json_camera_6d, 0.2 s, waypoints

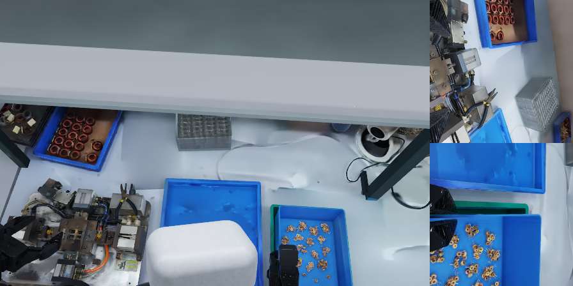R 202 348 1163, 8 -22 97, 100 3 -8, 6. L -461 227 1039, 37 -34 86, 89 40 -22, 92. Camera 1265, 1 -49 -87
{"right": {"position": [0.202, 0.348, 1.163], "rotation": [0.014, -0.975, -0.222, 0.997, 0.032, -0.076], "gripper": 0.006}, "left": {"position": [-0.461, 0.227, 1.039], "rotation": [0.267, -0.852, -0.451, 0.890, 0.398, -0.225], "gripper": 0.092}}

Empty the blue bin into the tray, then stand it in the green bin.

{"right": {"position": [0.202, 0.341, 1.149], "rotation": [0.006, -0.975, -0.221, 0.997, 0.024, -0.078], "gripper": 0.000}, "left": {"position": [-0.461, 0.227, 1.039], "rotation": [0.267, -0.852, -0.451, 0.890, 0.398, -0.225], "gripper": 0.092}}
